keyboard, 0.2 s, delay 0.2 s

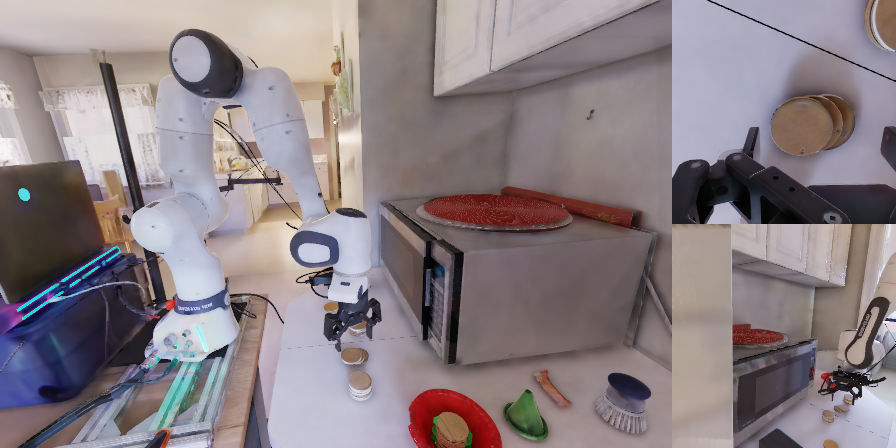R 23 482 573, -1 100 0, 89 0 46, 88. Camera 523, -1 28 96, 100 5 0

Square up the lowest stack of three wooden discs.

-
